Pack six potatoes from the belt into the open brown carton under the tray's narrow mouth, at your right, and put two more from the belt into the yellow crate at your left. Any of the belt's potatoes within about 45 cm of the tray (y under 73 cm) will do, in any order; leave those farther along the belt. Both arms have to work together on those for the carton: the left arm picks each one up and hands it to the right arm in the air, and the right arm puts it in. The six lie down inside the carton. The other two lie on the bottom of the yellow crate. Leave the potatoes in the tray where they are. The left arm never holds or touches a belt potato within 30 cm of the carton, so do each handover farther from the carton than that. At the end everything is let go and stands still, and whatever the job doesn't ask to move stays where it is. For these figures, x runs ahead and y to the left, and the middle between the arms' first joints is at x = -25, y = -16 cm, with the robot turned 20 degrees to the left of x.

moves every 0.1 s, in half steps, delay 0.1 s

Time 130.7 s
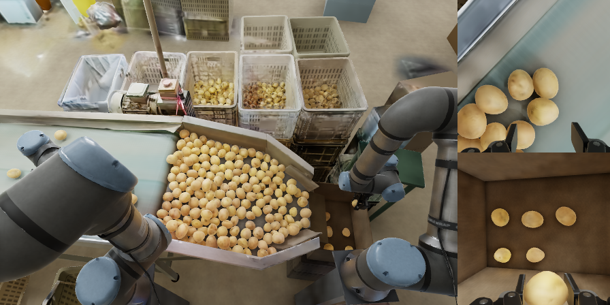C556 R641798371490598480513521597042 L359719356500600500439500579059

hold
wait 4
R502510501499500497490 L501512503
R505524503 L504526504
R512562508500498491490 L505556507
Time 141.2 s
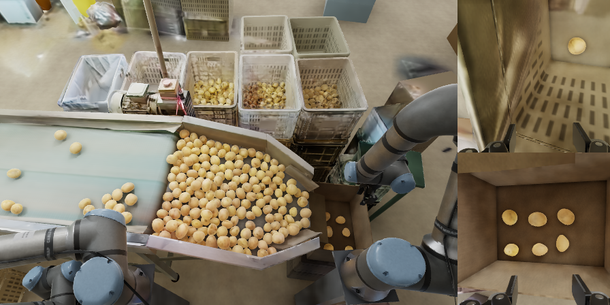C556 R641781371490598480512521597058 L346813261536587465501537593063

L477252524520498514500
L479252525521498515500
L479254525521498515500
L479254525521498517500
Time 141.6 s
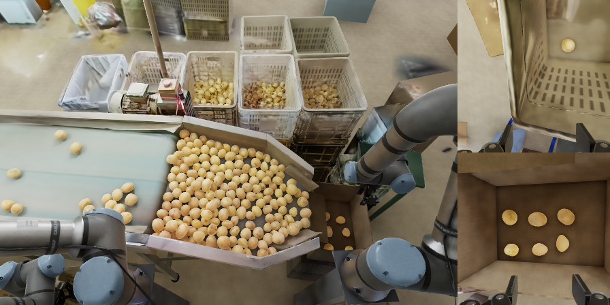C556 R641781371490598480512521597058 L342783263531591473498529596067

L479254528521498517500
L479254528521500517500
L480254530521500517500
L480254535521502515500
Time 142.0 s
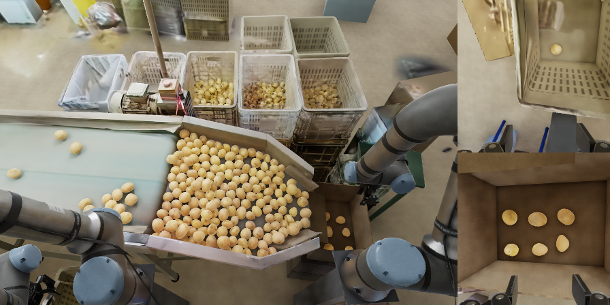C556 R641781371490598480512521597058 L339754266525595481496521598067

L485260557523508516500
L492266579523516516500
L504294621523530516500
L516320656521542517500
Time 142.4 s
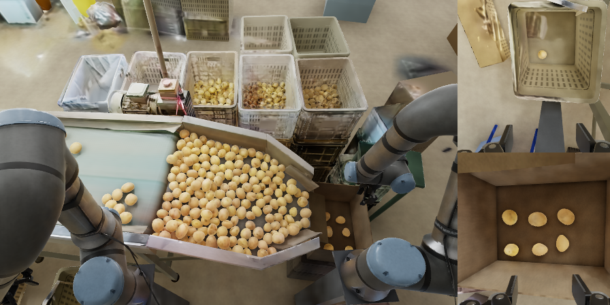C556 R641781371490598480512521597058 L336726272519598489498511599067

L529368689519554516500
L539406712515564514500
L547442727514570512500
L553468734513574511500
